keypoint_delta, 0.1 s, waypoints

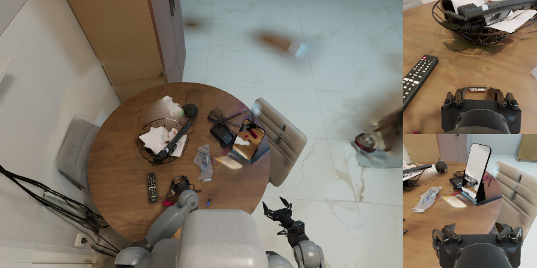R 318 1146 278, -21 56 80, 97 0 25, 89. L -172 1315 446, -33 70 64, 88 0 47, 57. Camera 1325, -2 87 50, 100 2 0

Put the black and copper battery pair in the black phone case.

L500499501478502487522502509
